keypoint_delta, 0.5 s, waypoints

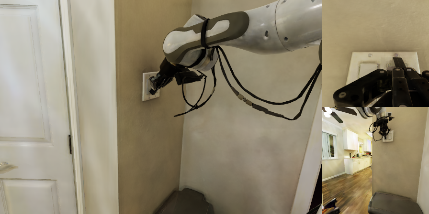R -28 167 845, -48 77 42, -64 1 -77, 0. Camera 663, 1 27 96, 100 -2 0

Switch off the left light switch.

R525501498504500503498500496
